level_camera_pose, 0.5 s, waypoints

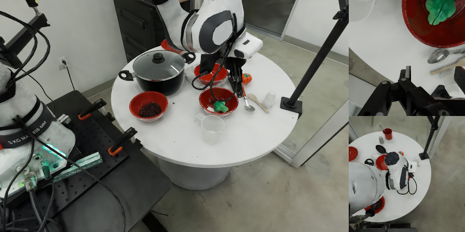R 220 446 506, 33 94 -6, 16 0 99, 64. Camera 594, -3 75 66, 100 4 0
R555611377533594494516500599064

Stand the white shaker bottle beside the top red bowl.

R577616386532595504486500599068
